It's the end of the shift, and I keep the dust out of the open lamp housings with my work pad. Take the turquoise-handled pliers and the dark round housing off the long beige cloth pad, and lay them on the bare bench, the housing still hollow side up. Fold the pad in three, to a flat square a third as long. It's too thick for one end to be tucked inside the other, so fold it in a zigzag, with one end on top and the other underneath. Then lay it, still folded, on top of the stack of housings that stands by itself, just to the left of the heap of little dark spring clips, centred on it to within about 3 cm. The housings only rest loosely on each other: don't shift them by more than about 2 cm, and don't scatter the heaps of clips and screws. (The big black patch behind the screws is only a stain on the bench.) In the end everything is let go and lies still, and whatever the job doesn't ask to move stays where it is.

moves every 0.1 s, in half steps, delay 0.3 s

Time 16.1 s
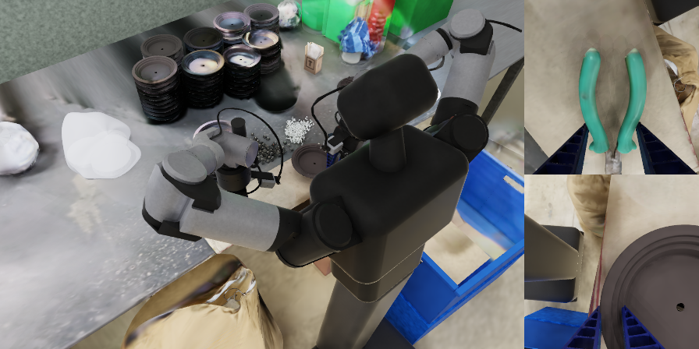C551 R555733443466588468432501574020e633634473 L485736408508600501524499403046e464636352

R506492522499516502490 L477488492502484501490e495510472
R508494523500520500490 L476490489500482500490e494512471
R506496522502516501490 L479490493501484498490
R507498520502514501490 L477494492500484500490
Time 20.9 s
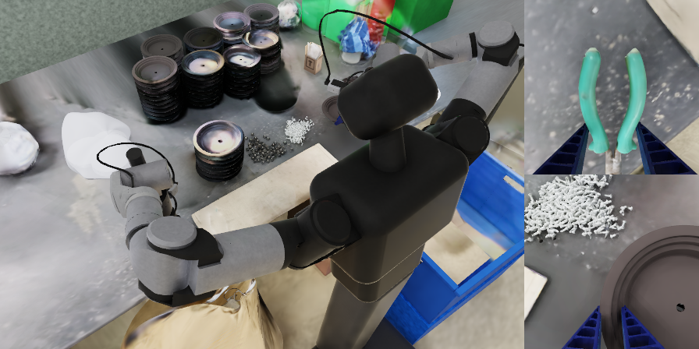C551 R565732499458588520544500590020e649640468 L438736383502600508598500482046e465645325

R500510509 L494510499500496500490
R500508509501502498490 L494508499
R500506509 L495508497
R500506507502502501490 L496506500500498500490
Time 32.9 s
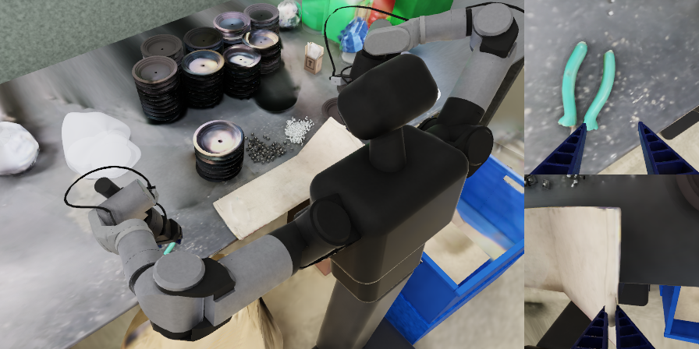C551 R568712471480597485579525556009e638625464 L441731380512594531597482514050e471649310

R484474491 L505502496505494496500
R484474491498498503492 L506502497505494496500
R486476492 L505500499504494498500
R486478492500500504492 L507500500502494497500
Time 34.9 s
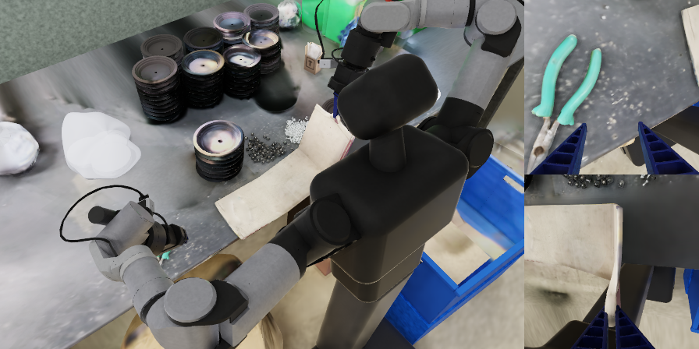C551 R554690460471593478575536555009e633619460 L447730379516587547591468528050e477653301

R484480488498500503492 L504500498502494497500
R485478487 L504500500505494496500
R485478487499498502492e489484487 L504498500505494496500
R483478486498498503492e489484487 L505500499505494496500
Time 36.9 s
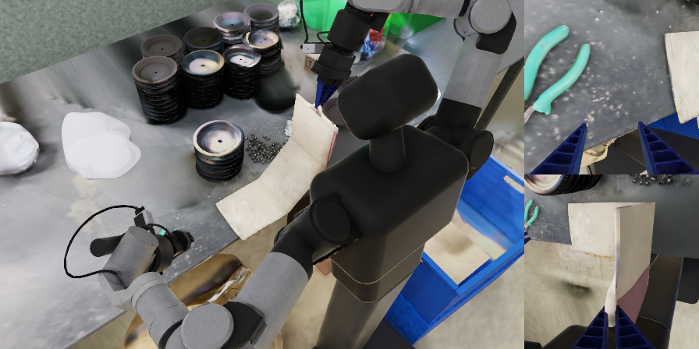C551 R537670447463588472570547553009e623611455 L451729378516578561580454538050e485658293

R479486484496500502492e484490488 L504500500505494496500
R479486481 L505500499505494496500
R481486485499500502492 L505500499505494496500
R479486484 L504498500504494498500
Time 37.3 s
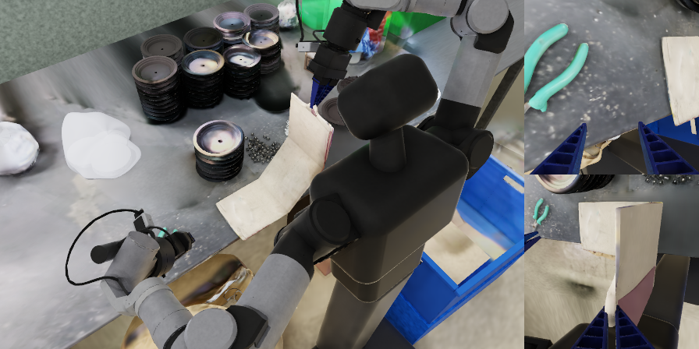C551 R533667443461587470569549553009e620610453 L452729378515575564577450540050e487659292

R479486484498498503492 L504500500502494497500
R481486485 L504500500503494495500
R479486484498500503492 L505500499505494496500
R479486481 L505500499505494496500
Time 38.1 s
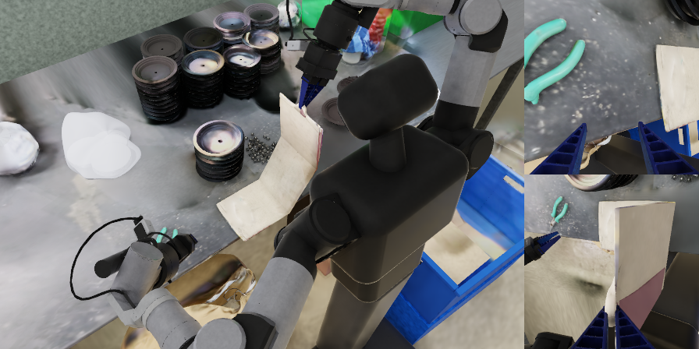C551 R525662436458585468567553552009e614607450 L454728377514571569572444542050e491661289

R479486484498500503492 L505500499505494496500
R479486481 L505500499503494495500
R480486482498500503492 L504500500503494495500
R479486481496498502492 L504500500505494496500
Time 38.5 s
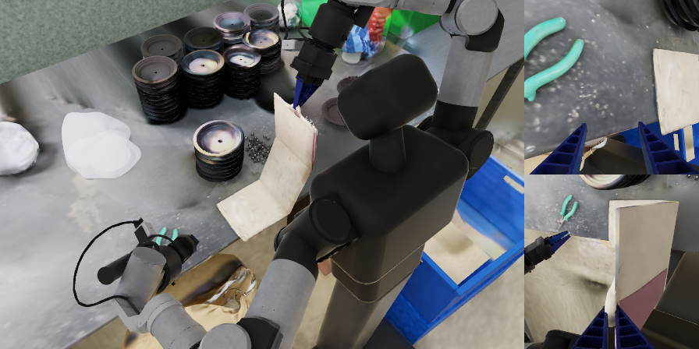C551 R521660434457584466566555552009e612607449 L455728377513569572569442543050e493662288

R480488482 L505500499505494496500
R480492482498500503492 L504500500505494496500
R479492481 L504500500504494498500
R480494479498498503492 L504500500504494498500
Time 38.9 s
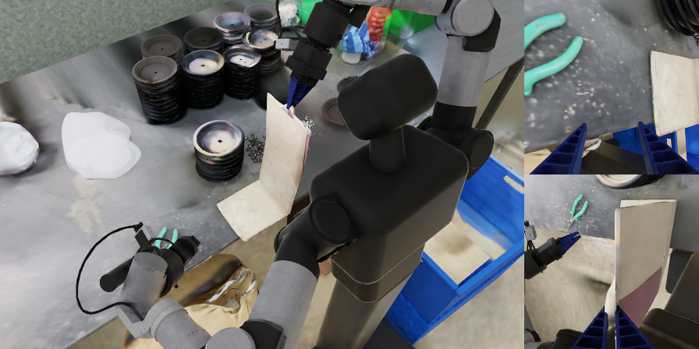C551 R517657430455582465565557551009e609606448 L456728377512566574566439544050e495663286

R477492480e485504505 L504500500505494496500
R476494482496500502492 L504500500505494496500
R479494481 L504500500505494496500
R479496481496500502492 L504500500503494495500
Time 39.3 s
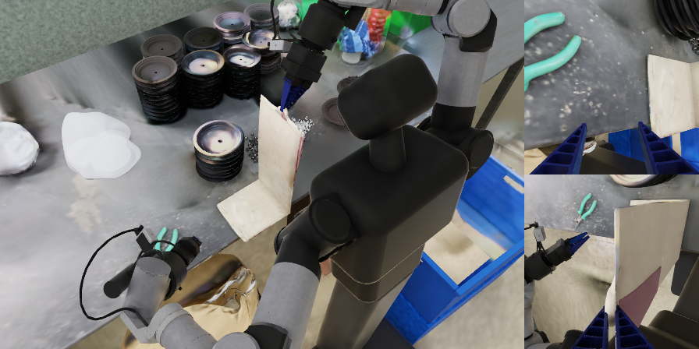C551 R513656427454581464563558551009e606606447 L457728377511564576563437545050e497664285

R477498480 L504500500503494495500
R477500480498500503492 L504500500505494496500
R477500480497500505492 L505502499505494496500
R477502480 L504500500505494496500
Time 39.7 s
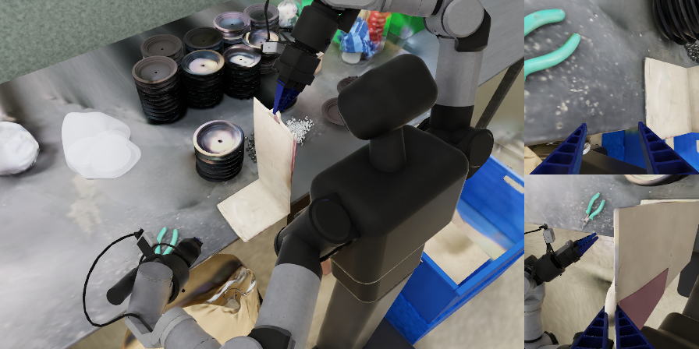C551 R508655423453580462563560549009e603607447 L458728377509562578560434545050e499665284

R479502481497498501492 L504500500504494498500
R479502481496500502492 L504502500505494496500
R478504483497500505492 L507502500506496494500
R479506481 L507500500505496496500
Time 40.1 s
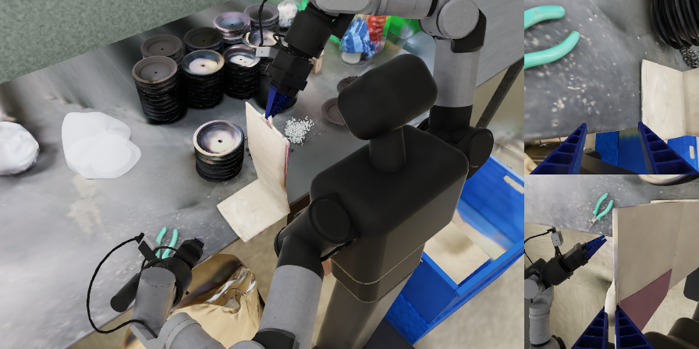C551 R504656419451578461561562549009e600607447 L459728377508559580557431545050e501667283

R477506480496500502492 L505502499503496495500
R475504479e484508507 L509502500506496494500
R480504482496500502492 L507502500505494496500
R487512486 L507502500505496496500
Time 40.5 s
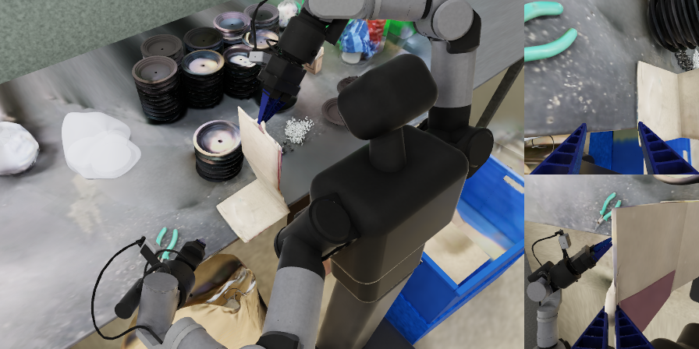C551 R499657416449576460559565547009e597607446 L461728377508556582554428544050e504668282

R492522491 L509502500506498494500
R493528492 L509504500506498494500
R492528491501498498492 L509504500506496494500
R493528492 L510504499506496494500
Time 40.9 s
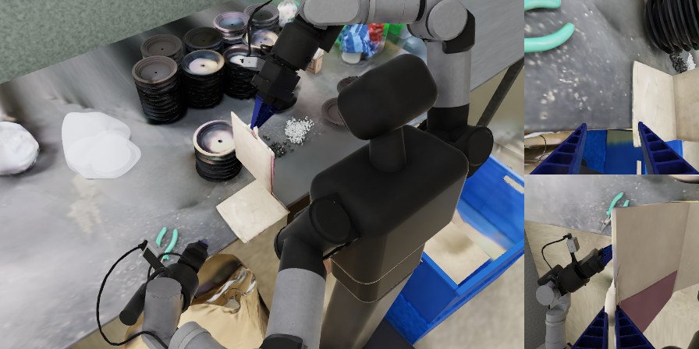C551 R496660414448575459559566546009e595609447 L463728377508553585550425543050e506670282

R495522493 L509502500505498496500
R498524496 L511502501503498495500
R499528497 L511504501506498494500
R501532498502500497492 L511506501506496494500
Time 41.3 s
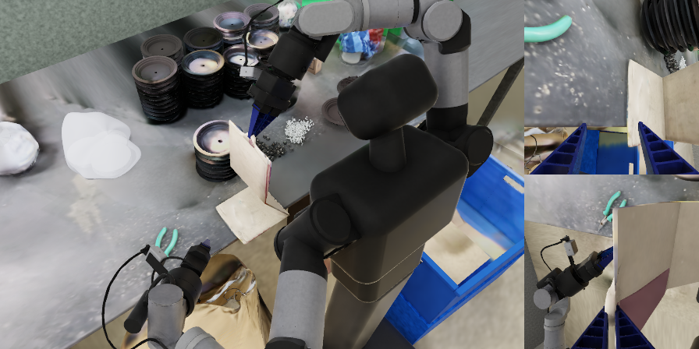C551 R495665412448575459559566547009e593609448 L464729377507550586547422541050e508672281

R500532500 L509506500506496494500
R500532500 L510504503506498494500
R502528501 L508504502505498496500
R500528500 L507504500505496496500
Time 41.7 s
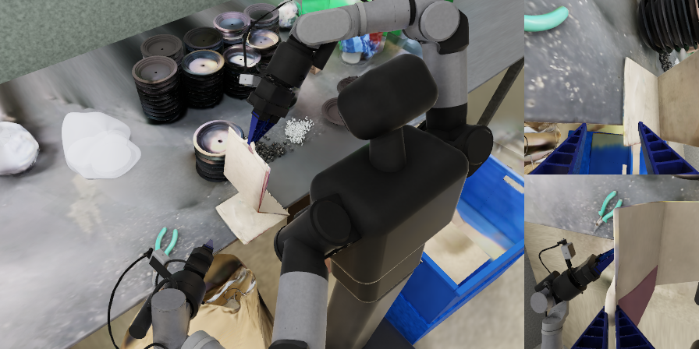C551 R494671412449576460559565548009e592610448 L467730377508546589543418538050e510674281

R500530500501500498492 L509504500506496494500
R503532499 L510504503506498494500
R501532498502500497492 L511504501506498494500
R500532500e490512513 L509506500506496494500
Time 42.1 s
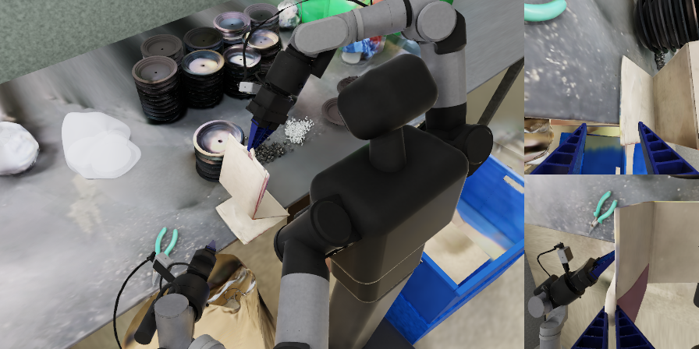C551 R494676412449576460560565548009e591611449 L468731377508543590540416537050e511676281

R500528500e493514517 L509506500505496496500
R502524497 L508506502505498496500
R503526499 L508504502506498494500
R503530499501500498492 L509504500506496494500
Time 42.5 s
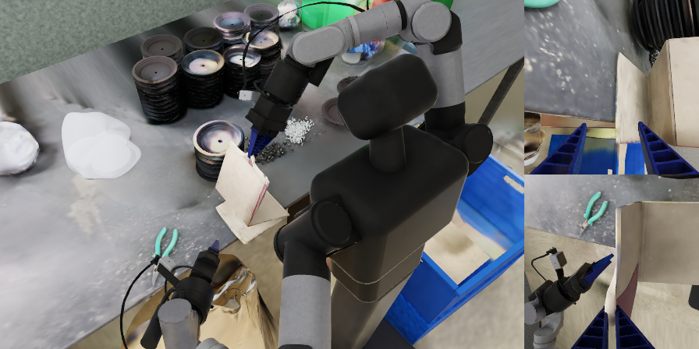C551 R494683412450578461561563548009e590613451 L471732378508539592537413534050e514679281

R502532501 L509506500506496494500
R503532499502500497492 L511506501506498494500
R503528502 L506504501503498495500
R505526503 L506504501503496495500
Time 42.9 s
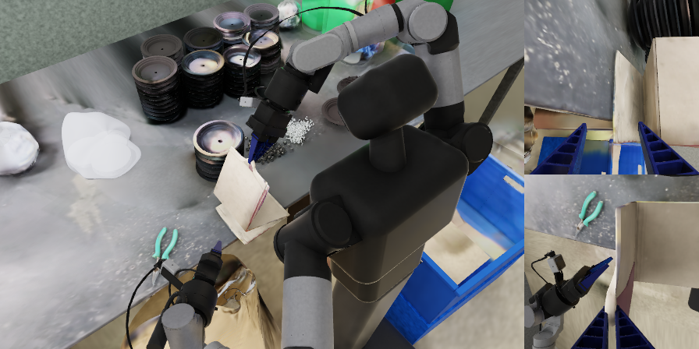C551 R494688412451578461561563549009e589614452 L473732378507535593534411531050e515681281

R509530505 L509506500506496494500
R510530506502500497492 L511506501506498494500
R510528506 L509506500506498494500
R510528506e498514515 L508504502506496494500
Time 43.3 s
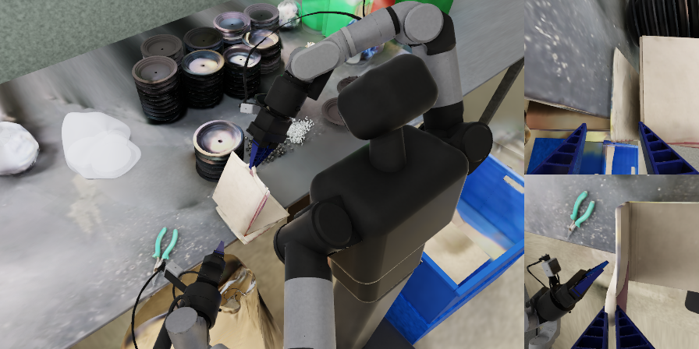C551 R495693413451579462561562549009e588615453 L475733379507532594530409529050e517683281

R510528506e499514518 L506504501506496494500
R510522503499500497492 L506504501505498496500
R510524506 L509506500506498494500
R511528509 L509506500506496494500
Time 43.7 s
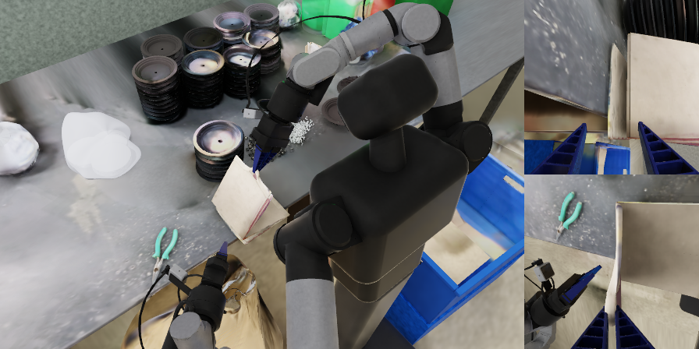C551 R497699415453580463563560550009e588617455 L477734379507528596526407525050e520686281

R514528508501500498492 L509506500506496494500
R514526508 L509506500506496494500
R511524509501500498492 L507506500505498496500
R511526509 L509506500505498496500
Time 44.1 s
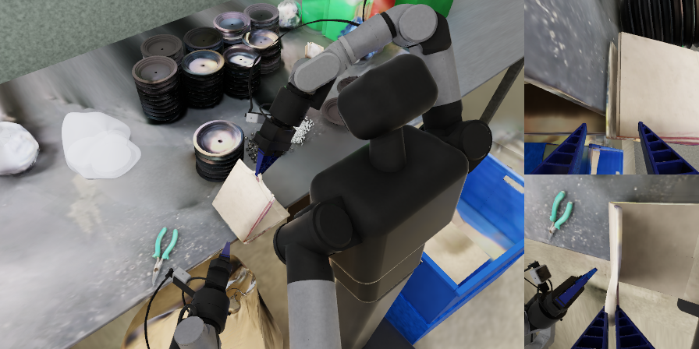C551 R500704416453581463563559550009e588618457 L479735379506524597523405522050e522688282

R511526509502500497492 L508506502506496494500
R513526510 L509506500504496493500
R512528507e501514514 L509504500506498494500
R514528508 L509504500506498494500
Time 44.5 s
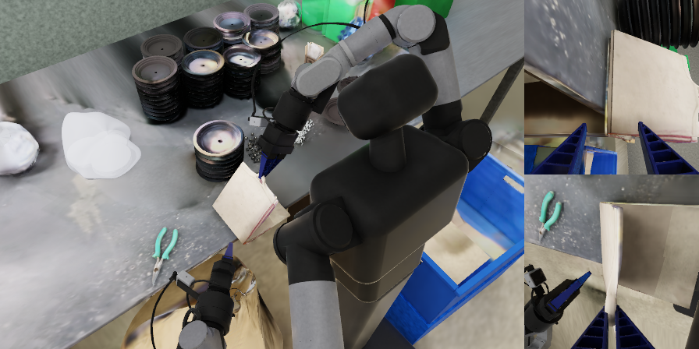C551 R501709418454581464564558551009e588619458 L481736380505520598520404519050e524690282

R510522503501500498492 L506506501506496494500
R510524506 L507506500506496494500
R512526507 L509506500504498493500
R514528508501500498492 L509506500503498495500
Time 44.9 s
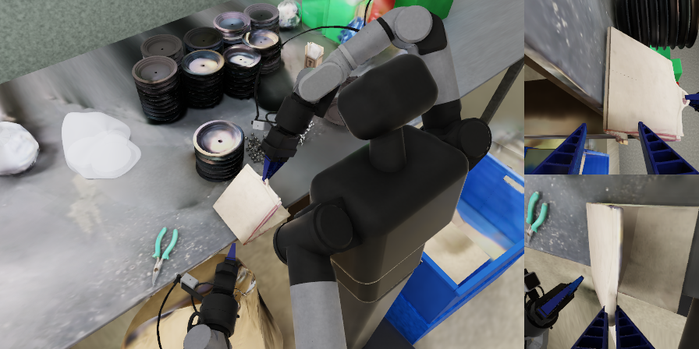C551 R504714420455582465564557551009e588621460 L483737380504516599516402515050e526692283

R512528507 L509506500505496496500
R512528507500500496492 L509506500506496494500
R510526506 L509506500506498494500
R509526505 L509506500506498494500
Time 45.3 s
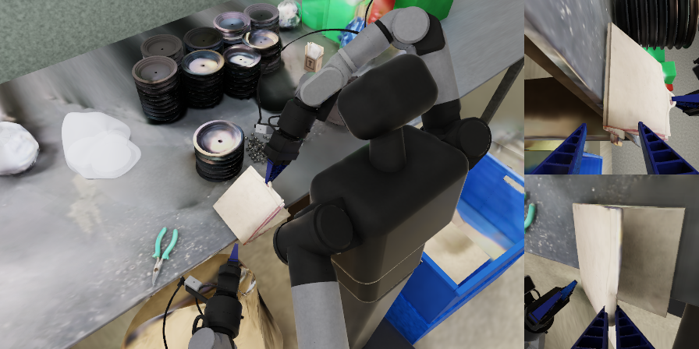C551 R506719421456583466565556552009e588622461 L485738380504513599513402513050e528694284

R509528505501498498492 L506506501506496494500
R509528505 L506506501506496494500
R510526503502500497492 L509504500505498496500
R508526502 L509504500505498496500
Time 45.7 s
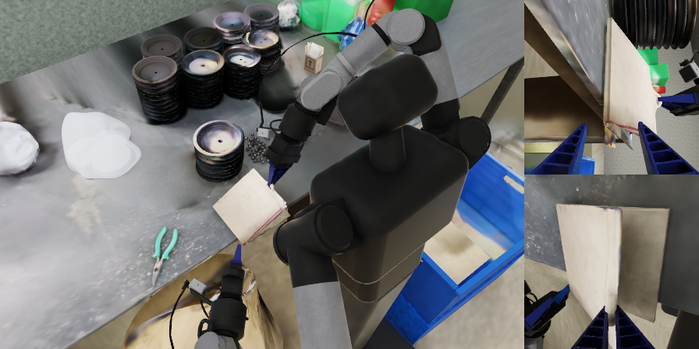C551 R508725423457584466566555552009e586625462 L487739381502509600509401509050e530696285

R507522504e495514509 L506504501503498495500
R507520504 L504504500503498495500
R503516499501500498492 L504504500
R503514499 L504506500502498497500
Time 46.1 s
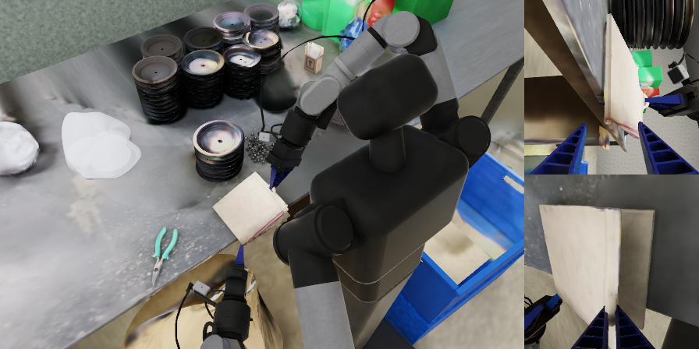C551 R509730424459585467566553553009e585626463 L488740381502506600506400506050e532698286

R503514502 L504504500504498498500
R503514502 L503504499504498498500
R503514499 L503504499
R503512499501500498492 L503502499502498497500
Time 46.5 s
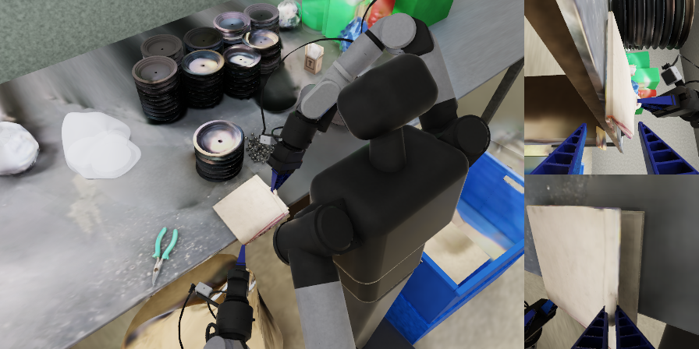C551 R510732424459585467567552553009e584627464 L489740381501504600505400504050e533699286

R502512501 L503502499
R502510501 L503504499
R502510501 L503502499502498497500
R502508501
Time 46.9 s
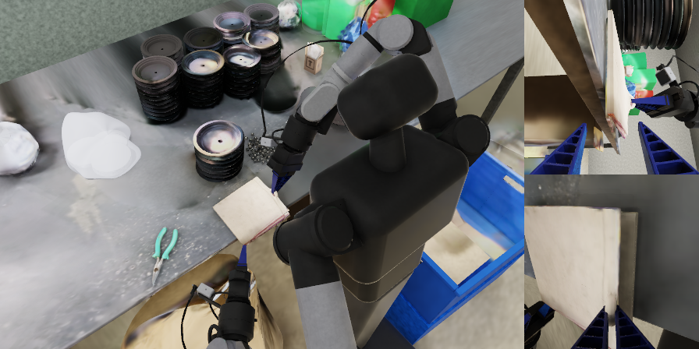C551 R510734424460586468567552553009e583629464 L490741381500503600503400503050e534700287

R502508501 L501502498
R502508501501500498492 L503504499
R502508501 L503504499502498497500
R500508500
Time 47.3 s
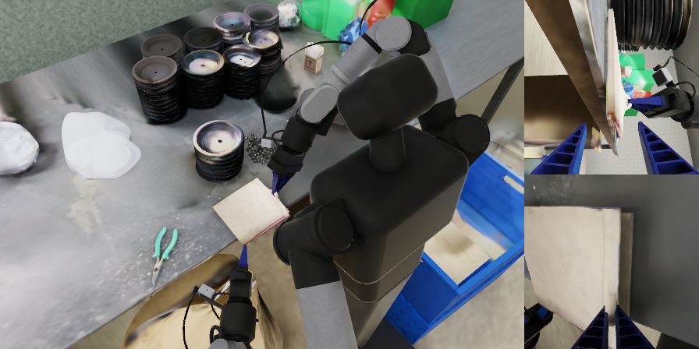C551 R511736425460586468567551553009e583629464 L491741381500502600502400502050e534700287

R502508501 L502502501
R502508501
R502508501
R502508501 L503502499503500499500
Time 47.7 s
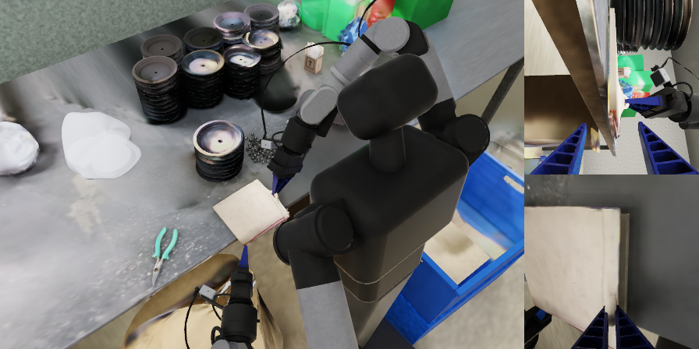C551 R511737425460586468568551553009e582630464 L491741381499501600501400501050e535701287

R502508501501500498492
R503506499
R503504499
hold
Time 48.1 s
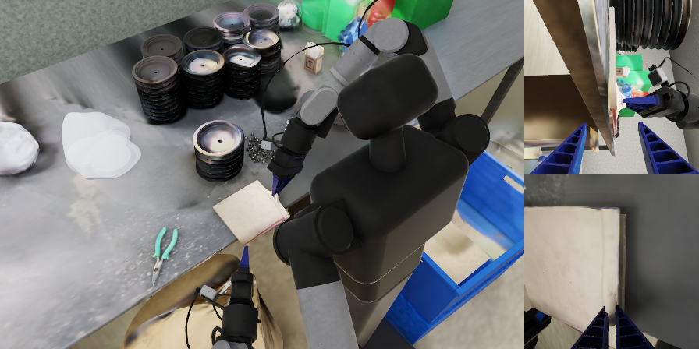C551 R511738425461586468568551553009e582630464 L491741381499500600501400500050e535701288

hold
hold
R502502501500500500530
R502502501500500500530
R500500500500500500521
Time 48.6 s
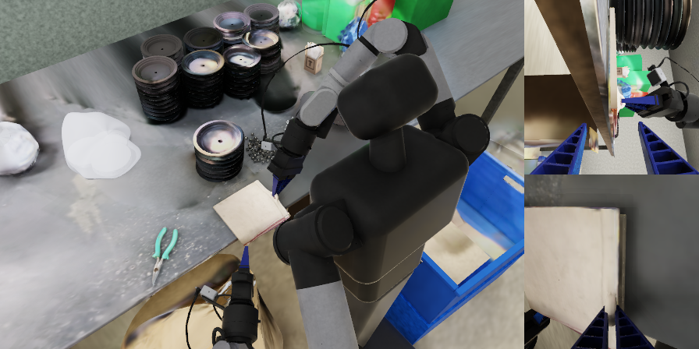C551 R511739425461586469568550553009e581630464 L491741381499500600501400500050e535701288

hold
hold
hold
hold
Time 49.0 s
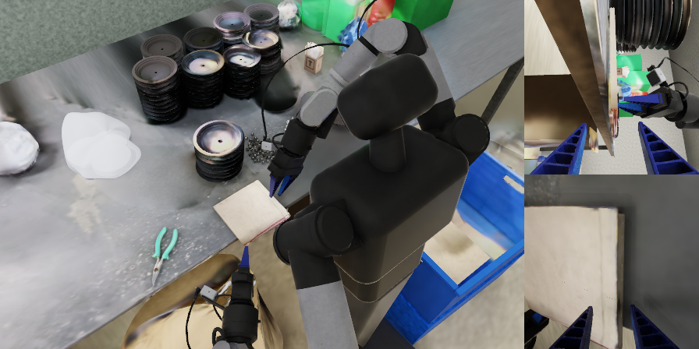C551 R511739425461587469568550554037e581630464 L491741381499500600501400500050e535701288

R505492503 L501500510
R509486508 L501500519
R513484510 L500500521
R511486509 L499500518
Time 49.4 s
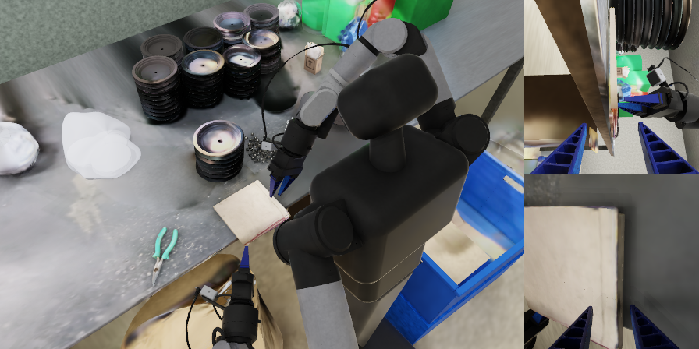C551 R512738425461586469568550553037e583630464 L491742382499500600501400500050e535702288

R509488508 L499500518
R509488508 L502500517
R509490505 L502500513
R509494505 L501500510
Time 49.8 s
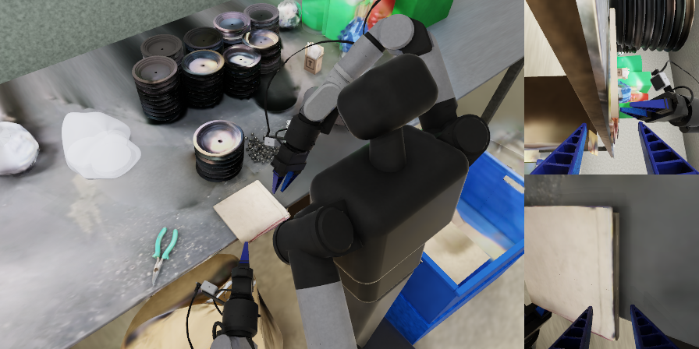C551 R514735427461586469568550553037e585628465 L491742385499500600501400500050e534702288

R508496507 L500500512
R508496507 L500500512
R508496507 L500498509
R509496505 L500500509
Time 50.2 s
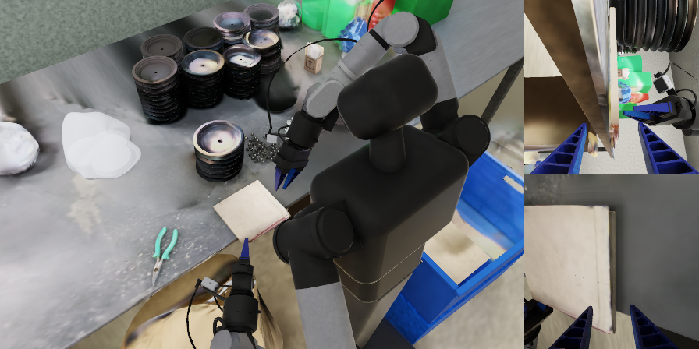C551 R515734428461586469568550553037e588627465 L491742388499500600501400500050e534703289

R507496504 L501500510
R507496504e511504509 L500500507
R506498506e511506509 L500500507
R504496500 L500500507
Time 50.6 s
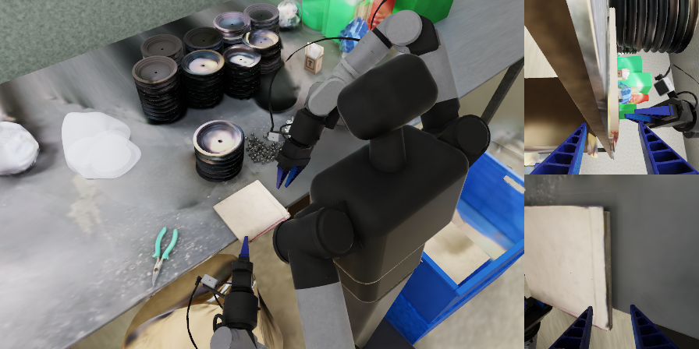C551 R517733430461587469568550553037e590627466 L491741390499500600501400500050e533704289

R504496500 L500500507
R503496502 L500500507
R505496503 L500500507
R505496503 L500500507
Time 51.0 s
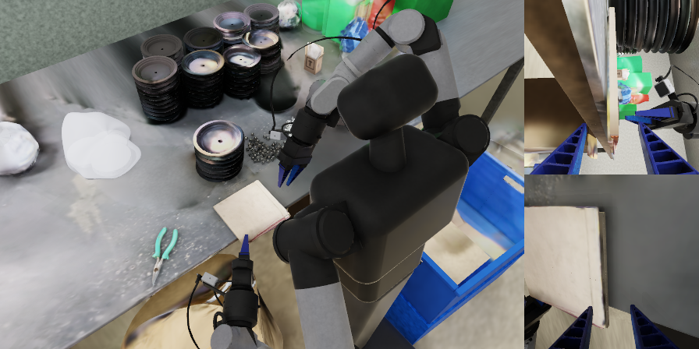C551 R518733430461587469568550553037e591627467 L491741391499500600501400500050e533704289

R505498503 L500500507
R505498503 L500500507
R507496504 L500500507
R505498503 L500500504
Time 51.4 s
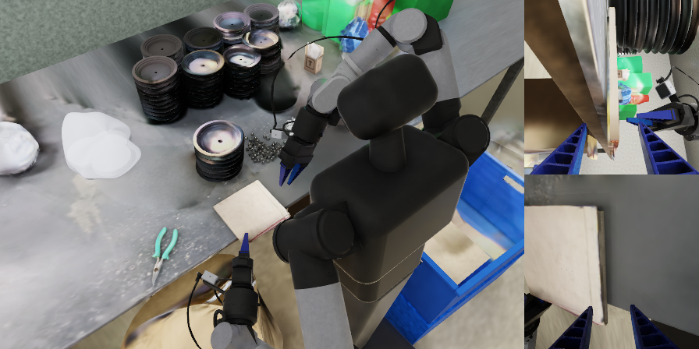C551 R518732431461586469568550553037e593627468 L491741392499500600501400500050e533705290

hold
hold
hold
hold
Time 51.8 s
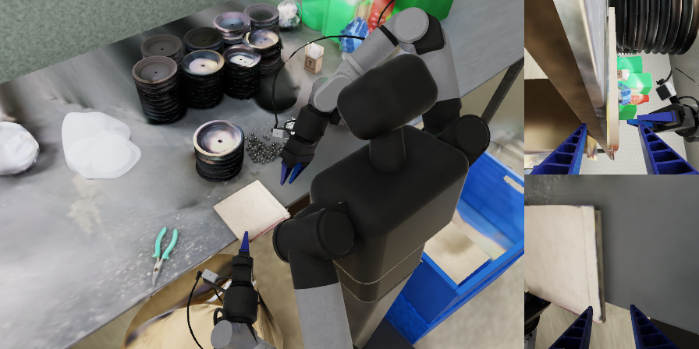C551 R519732431461586469568550553037e594627468 L491741393499500600501400500050e532705290

L500500500500500500460
L500500500501500498460
L500500500501500498464
L500500500500500500483
L500500500500500500491
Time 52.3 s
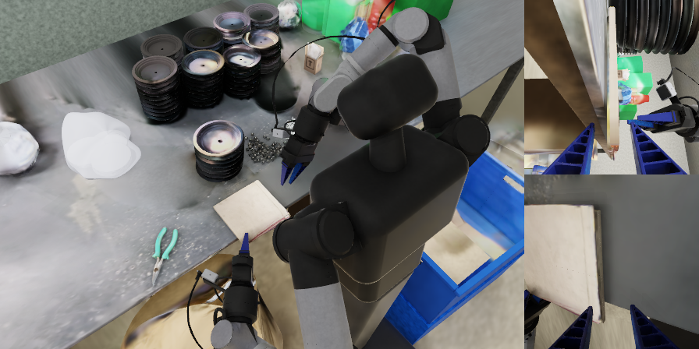C551 R519732431461586469568550554037e594627468 L491741393499500600500400500016e532705290

L500500500500500500490
L500500500500500500490
hold
hold
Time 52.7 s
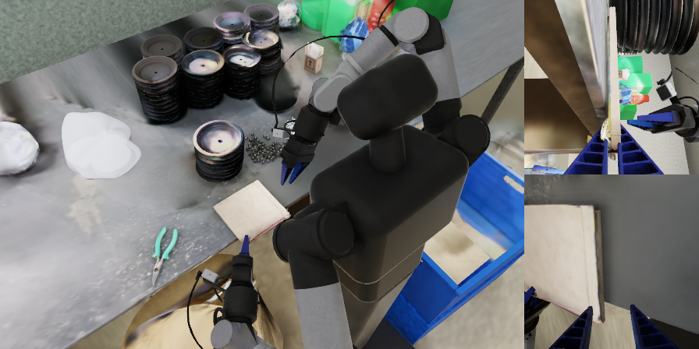C551 R519732431461586469568550554037e594627468 L491741393499500600500400500010e532704289

hold
hold
L500466500
L500430500
L502448501
L502484501
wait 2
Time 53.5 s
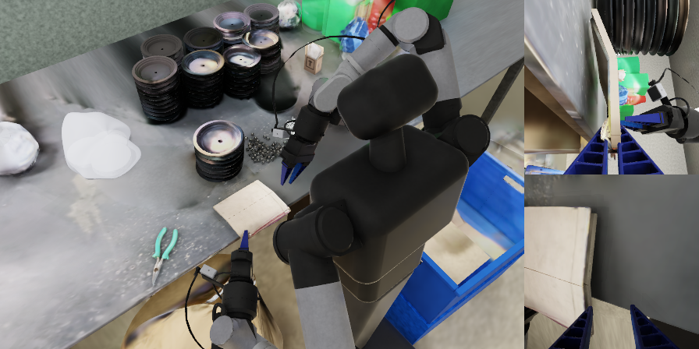C551 R519732431461586469568550554037e594627468 L491733393499500600500400500010e533701287

hold
hold
L493488500e497502501
L476460502506506501491e482508503
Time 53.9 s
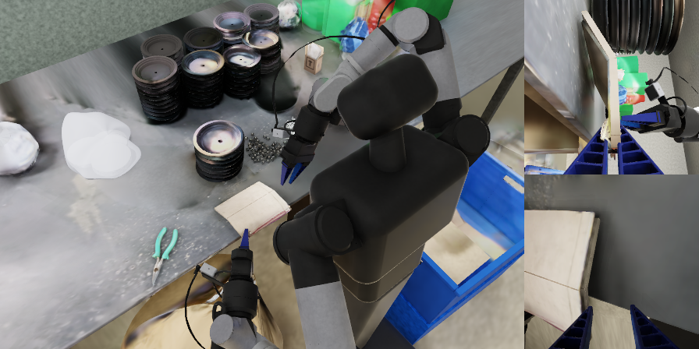C551 R519732431461586469568550554037e594627468 L491733393499500600500400500010e533700287

L456424505514512503491e459520507
L442392504518518505491e443524511
L445370499517522510491e436526516
L456358493516522512491e434522520
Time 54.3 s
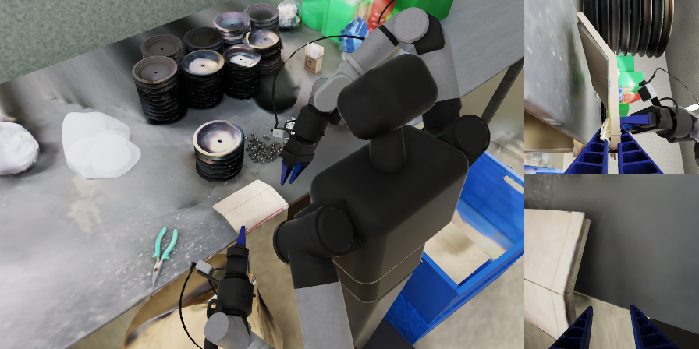C551 R519732431461586469568550554037e594627468 L486724393504495600500400495010e529702288

L471362486514522512491e436518519
L485378482511520513491e442514520
L492406482507514511491e455510518
L496444486502508508491e473506510
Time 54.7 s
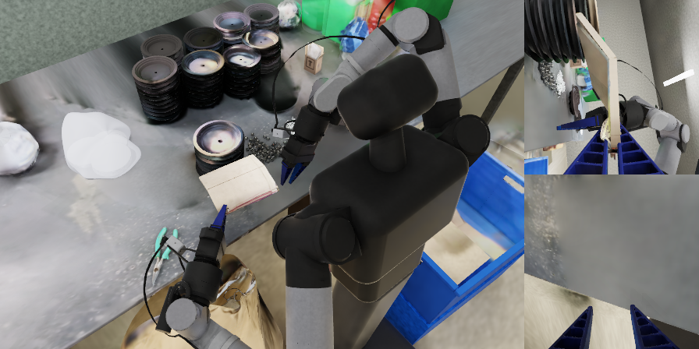C551 R519732431461586469568550554037e594627468 L478696392521485597503401484010e517706291

L499478495e488502505
hold
hold
hold
